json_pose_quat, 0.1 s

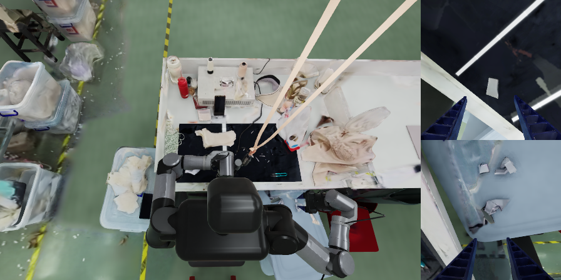R 84 -497 35, 3 19 -98, -100 6 -2, 43. L 249 -55 44, -1 0 -100, 76 -65 0, 67. Camera 65 49 1215, 34 -2 -94, -1 -100 1
{"right": {"position": [0.084, -0.497, 0.035], "rotation": [0.075, -0.683, 0.724, 0.060], "gripper": 0.043}, "left": {"position": [0.249, -0.055, 0.044], "rotation": [0.001, 0.909, 0.416, -0.003], "gripper": 0.067}}

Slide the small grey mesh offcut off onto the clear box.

{"right": {"position": [0.098, -0.465, 0.038], "rotation": [0.083, -0.661, 0.743, 0.057], "gripper": 0.042}, "left": {"position": [0.251, -0.040, 0.045], "rotation": [0.001, 0.888, 0.459, -0.004], "gripper": 0.068}}
